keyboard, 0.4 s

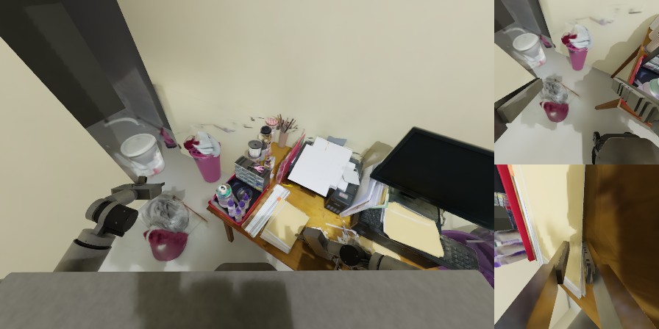R 269 896 264, -55 71 45, 54 71 -45, 14. L -423 650 421, -1 67 74, 100 0 1, 78. Base. Camera 916, 1 77 64, 100 -1 0

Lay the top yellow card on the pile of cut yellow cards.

R> a1 w2 z2
